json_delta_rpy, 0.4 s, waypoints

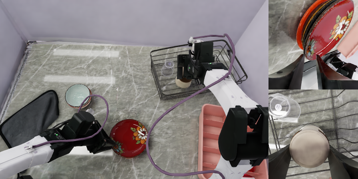R 500 -269 121, 66 5 -75, 8 -100 0, 68. L 187 49 69, 29 -56 -77, 38 -68 63, 26. Camera 4 -38 827, 49 0 -87, 3 -100 2

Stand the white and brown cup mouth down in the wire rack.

{"right": {"position": {"x": -0.6, "y": 0.0, "z": -19.7}, "rotation": {"roll": 0.0, "pitch": 1.8, "yaw": 0.0}, "grip": 0.31}, "left": {"position": {"x": -3.3, "y": 0.7, "z": -13.3}, "rotation": {"roll": 1.0, "pitch": 0.9, "yaw": 1.0}}}
